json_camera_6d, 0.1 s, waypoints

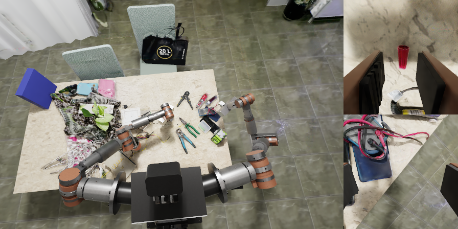R 382 -47 1296, -3 6 100, 70 -71 6, 72. L -40 37 1376, 2 32 95, -54 80 -26, 26. Camera 1348, -1 -33 -94
{"right": {"position": [0.382, -0.047, 1.296], "rotation": [-0.714, -0.700, 0.016, 0.700, -0.712, 0.064], "gripper": 0.072}, "left": {"position": [-0.040, 0.037, 1.376], "rotation": [0.840, 0.509, -0.187, -0.543, 0.798, -0.263], "gripper": 0.026}}

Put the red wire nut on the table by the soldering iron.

{"right": {"position": [0.382, -0.048, 1.295], "rotation": [-0.713, -0.701, 0.015, 0.700, -0.711, 0.065], "gripper": 0.072}, "left": {"position": [-0.038, 0.038, 1.378], "rotation": [0.836, 0.515, -0.191, -0.549, 0.794, -0.260], "gripper": 0.024}}
